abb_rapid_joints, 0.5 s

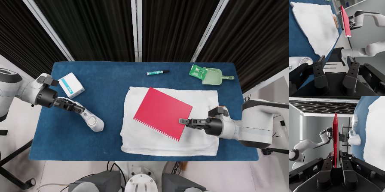R joints -50 19 19 -149 64 87 -123, 344 -169 199, 9 99 5, 6 4 -100, 11. L joints 7 13 25 -130 -44 80 38, 366 271 228, -23 -90 -37, -35 -27 90, 55. Camera 189 -5 858, 38 1 -93, 5 -100 1
T_ROB_R: MoveAbsJ [-50.0,19.1,19.1,-148.8,63.6,87.2,-123.4], vmax, fine, tool0;
T_ROB_R: g_MoveTo 11.0;
T_ROB_L: MoveAbsJ [7.0,12.6,24.9,-130.1,-43.9,79.9,37.9], vmax, fine, tool0;
T_ROB_L: g_MoveTo 55.1;

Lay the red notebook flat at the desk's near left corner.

T_ROB_R: MoveAbsJ [-41.1,22.4,25.1,-137.2,60.9,87.0,-111.7], vmax, fine, tool0;
T_ROB_R: g_MoveTo 0.0;
T_ROB_L: MoveAbsJ [7.5,15.9,23.7,-134.5,-57.7,76.4,31.3], vmax, fine, tool0;
T_ROB_L: g_MoveTo 55.0;
